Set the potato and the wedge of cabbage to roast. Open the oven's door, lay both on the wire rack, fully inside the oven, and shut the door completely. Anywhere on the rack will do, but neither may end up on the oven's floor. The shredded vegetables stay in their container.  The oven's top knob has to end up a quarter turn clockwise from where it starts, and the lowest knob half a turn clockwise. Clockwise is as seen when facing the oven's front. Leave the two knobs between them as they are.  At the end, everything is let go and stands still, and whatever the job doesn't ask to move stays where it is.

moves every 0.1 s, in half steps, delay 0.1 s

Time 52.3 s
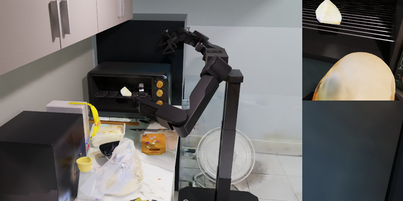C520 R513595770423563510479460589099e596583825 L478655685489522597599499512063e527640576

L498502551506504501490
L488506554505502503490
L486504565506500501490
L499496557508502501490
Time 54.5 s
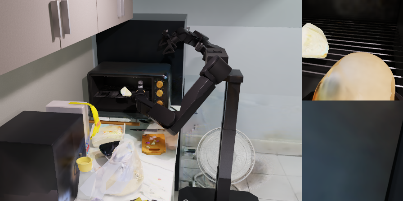C520 R513595770423563510479460589099e596583825 L477657716493513599600500507063e516652602

L501504571
L492508568
L491508562
L497506557
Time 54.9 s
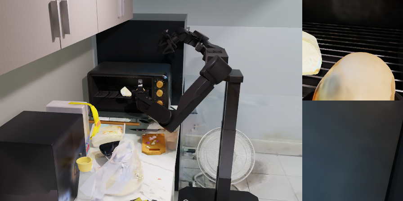C520 R513595770423563510479460589099e596583825 L477659730494512599600500506063e513655613

L497506547
L494506539
L495502533
L496500527
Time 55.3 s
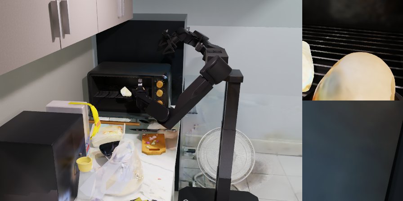C520 R513595770423563510479460589099e596583825 L476660739494512599600500506063e511655622

L497500519
L499500516
L498502514
L499502516
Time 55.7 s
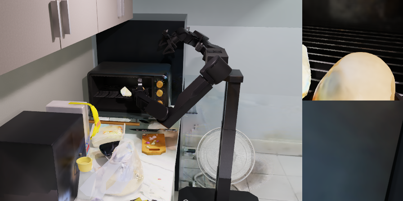C520 R513595770423563510479460589099e596583825 L476661742494512599600499506063e510655625

L499502516
L499500518
L500498512
L499496508
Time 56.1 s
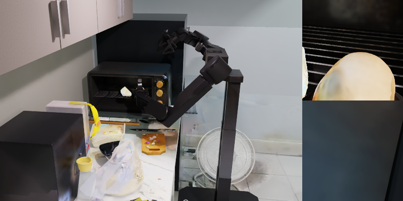C520 R513595770423563510479460589099e596583825 L476662745494513599600499506063e510655628

L500496502
L500496502
L500496502
L500496502
L500496502
hold
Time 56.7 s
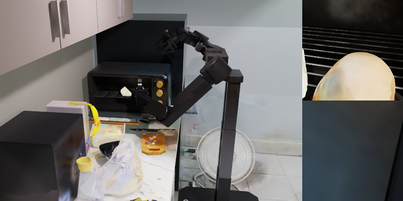C520 R513595770423563510479460589099e596583825 L476662746494513599600500506063e510655628

hold
hold
L500498500502502500524
L500498498502502500524
L499498470500500500522
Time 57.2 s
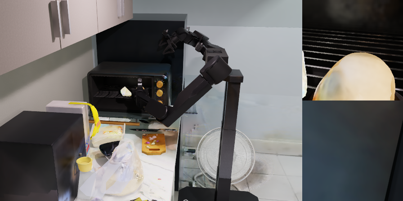C520 R513595770423563510479460589099e596583825 L476661746494512599600500506073e510654627

L503500441500500498505
L506494420
L502498411
L509488418
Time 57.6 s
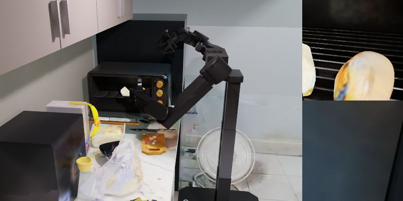C520 R513595770423563510479460589099e596583825 L475660737495512599600501505085e510654621

L515480429
L514478437
L510488460
L513492466
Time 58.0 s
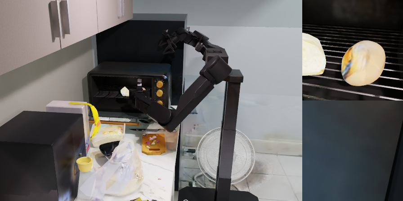C520 R513595770423563510479460589099e596583825 L475656725494512599600501506085e513653610

L513492466
L510492460
L505496465
L510498472
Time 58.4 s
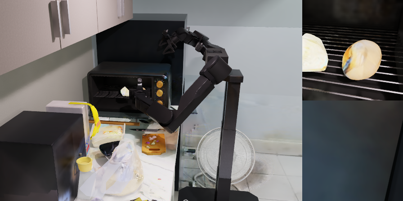C520 R513595770423563510479460589099e596583825 L476654720494512599600501506085e514652605

L512496476
L510498476
L508498476
L508498476
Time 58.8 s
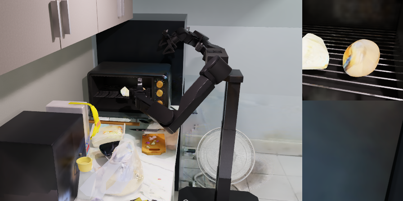C520 R513595770423563510479460589099e596583825 L476653717494512599600501505085e514651602

L509500478
L508502485
L509504491
L509504491
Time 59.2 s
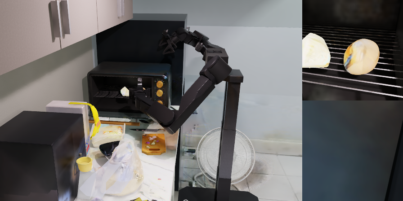C520 R513595770423563510479460589099e596583825 L476652715494512599600501506085e515650601

L509504491
L509504491
L507504493
L503502495
hold
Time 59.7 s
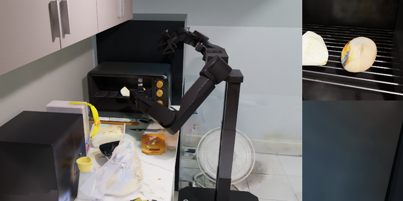C520 R513595770423563510479460589099e596583825 L477653714495512599600500505085e516651600

hold
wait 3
L504504471498496500460
L509506442498492500460
L510510422498490500460
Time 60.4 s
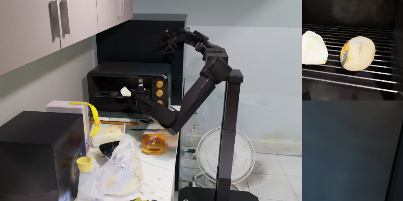C520 R513595770423563510479460589099e596583825 L478653711494512599600500506063e517651597

L510510423498490500460
L514504431498490500463
L514504433498492500478
L513506429498492500500
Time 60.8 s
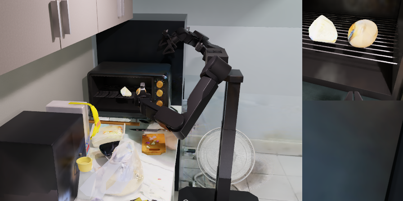C520 R513595770423563510479460589099e596583825 L479656696486514598599500514001e526649584

L509506428498490500500
L511506429498492500500
L513508429498492500500
L511508429498490500500
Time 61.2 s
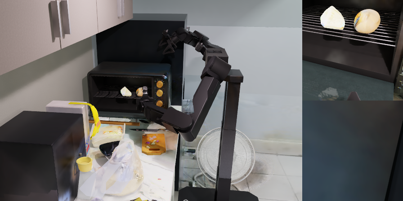C520 R513595770423563510479460589099e596583825 L481657681480515597598500520000e535645573

L511510429496490501500
L512516431498492500500
L512520431498492500500
L510528432496490499500
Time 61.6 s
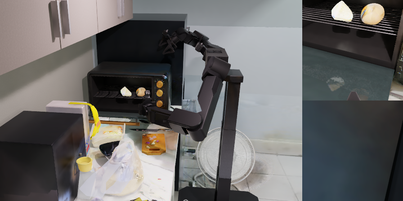C520 R513595770423563510479460589099e596583825 L484659667474514596597500526000e544639564

L511544442496490501500e543490477
L511556452498492502500e538504486
L510564458502492498500
L501576465497490496500
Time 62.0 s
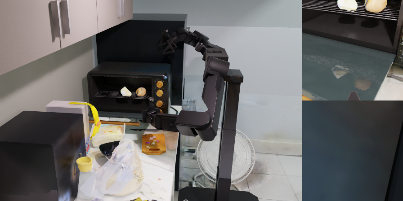C520 R513595770423563510479460589099e596583825 L488666657470513594595501530000e551636559

L496584476498490498500
L498586484500492498500
L488578516501492496500
L482570543501494496500
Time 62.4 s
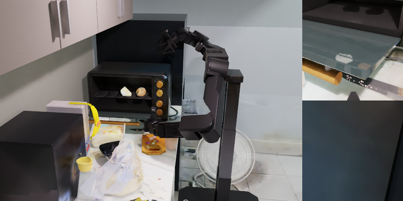C520 R513595770423563510479460589099e596583825 L488678653466513593594502534000e554640560

L486544539
L476522542
L463510550
L469476547
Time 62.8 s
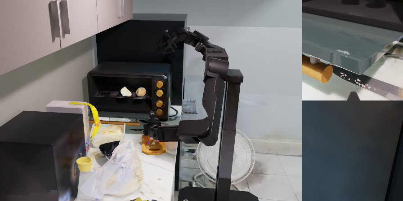C520 R513595770423563510479460589099e596583825 L486685661465514593593500536000e552648565

L491448546
L506412541502504502500
L508384551505510507500
L511360573510514513500
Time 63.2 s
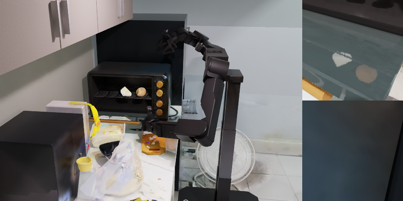C520 R513595770423563510479460589099e596583825 L484680667464519591593497538000e549650568

L510362579510512511500
L514376589512510502500
L515382597517510493500
L518394604519510489500
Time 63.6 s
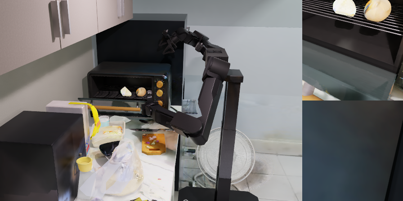C520 R513595770423563510479460589099e596583825 L485659679468517593594494533000e543650571

L521404608516510487500
L522422600514508488500e452544580
L522438590513508492500e460540579
L521448582513508490500
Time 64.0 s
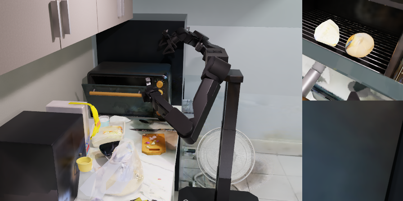C520 R513595770423563510479460589099e596583825 L487646697472513595594481530000e535656583

L519454580508508489500
L521458582509508491500
L520464576509508493500
L515474556507506493500
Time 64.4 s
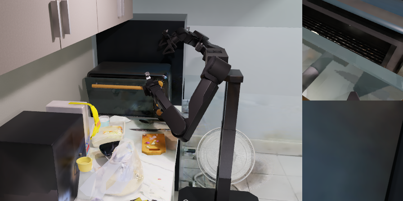C520 R513595770423563510479460589099e596583825 L490639710476511596592471526000e529661596

L509482547505504495500
L506490541501502496500
L506492541501502496500
L504492536
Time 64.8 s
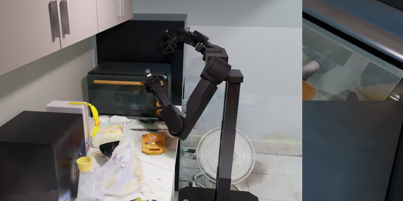C520 R513595770423563510479460589099e596583825 L492637718478509597591466523000e526663604

L501494530502502498500
L498498527
L496500525
L494502525500500498500
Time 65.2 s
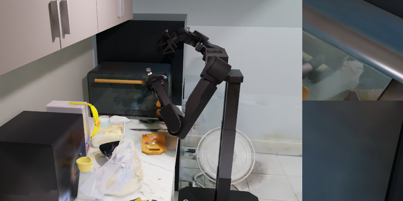C520 R513595770423563510479460589099e596583825 L494635722480508598591464521000e525665608

L494502525499500496500
L493502521
L494502515
L494502513
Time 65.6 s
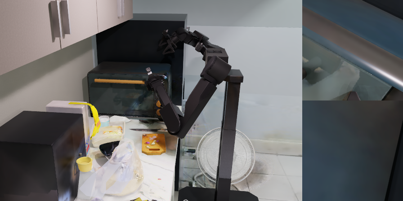C520 R513595770423563510479460589099e596583825 L494635724480508598590463521000e525665610

L494502513
L492502513
L494502513
L492502513
L494502513
L492502513
L494502513
L492502513
L494502513
L492502513
L492502513
L500498484498500500540
L505496455498500500540
L508494458500502502540
L513504466502508490534
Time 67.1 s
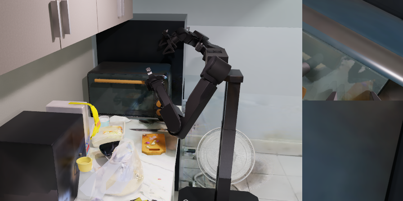C520 R513595770423563510479460589099e596583825 L495635720480508598590463521034e526664607

L525512478505518477521
L524520474504520475510
L519524469504518473500
L513528470502516473500
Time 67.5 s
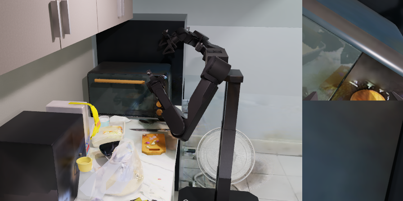C520 R513595770423563510479460589099e596583825 L502635714496505600586449505060e529664600

L512532472502518471500
L509532482502518471500
L509532495502516473500
L505526519499508482500
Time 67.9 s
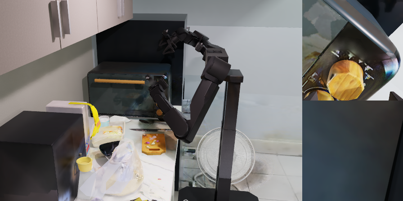C520 R513595770423563510479460589099e596583825 L508638709513500599575434490060e533664596

L499520535497500492500
L500510540
L501506530
L496508525
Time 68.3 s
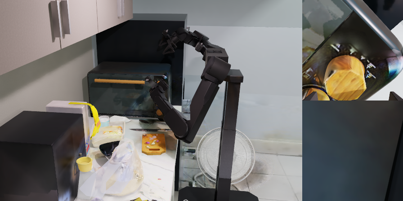C520 R513595770423563510479460589099e596583825 L510640713515499599570430489060e533666599

L492508524
L494504527
L494502527
L492504526
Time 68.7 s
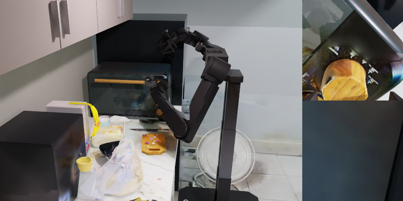C520 R513595770423563510479460589099e596583825 L510640716515499599570430489060e532667601

L494506525
L494506523
L493504517
L490504514
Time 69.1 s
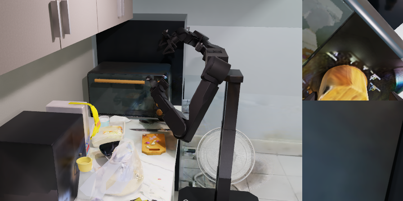C520 R513595770423563510479460589099e596583825 L511640718515499599570430489060e532667603

L490504512
L492504511
L492504511
L491504509
L493502507
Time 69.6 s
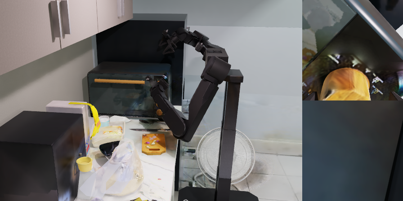C520 R513595770423563510479460589099e596583825 L510640719515500599570430489060e531667604

L496502503
hold
hold
hold
L496500501500502500472
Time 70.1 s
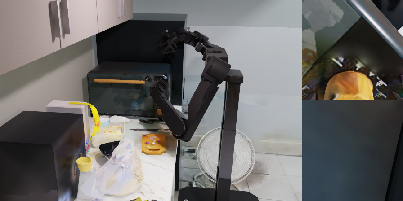C520 R513595770423563510479460589099e596583825 L509641720515500599570430489060e531667605

L494500499500500500472
L494500499500500498483
L496502499500500498491
L496502499507500543491
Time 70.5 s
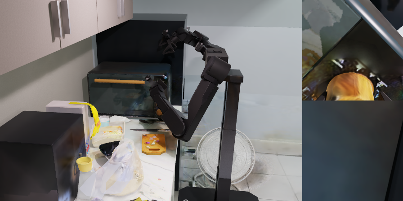C520 R513595770423563510479460589099e596583825 L509641720515500599571430489042e530667605

L496502499514498587491
L496502499515500597490
L496502499515500597490
L496502499515500597490
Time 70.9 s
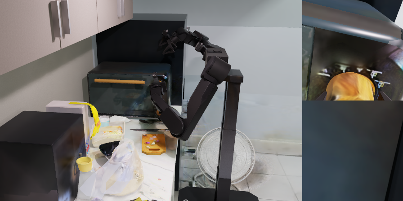C520 R513595770423563510479460589099e596583825 L509641720515499599598487485042e528666605

L496500499515500597490
L496500499515500597490
L498500498515500599490
L500500498508500553490e509510509
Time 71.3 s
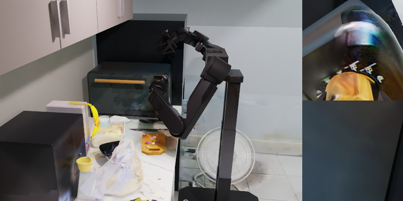C520 R513595770423563510479460589099e596583825 L509641720516499599579560488042e528666607

L500502498499498508490e509510505
L498502498
L498504498
hold
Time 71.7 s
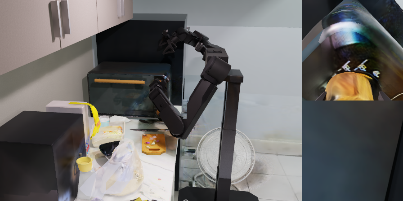C520 R513595770423563510479460589099e596583825 L509641720516500599569571489042e528667608

hold
L498502498500498500514
L497502496500500500513
L498502472500500498510
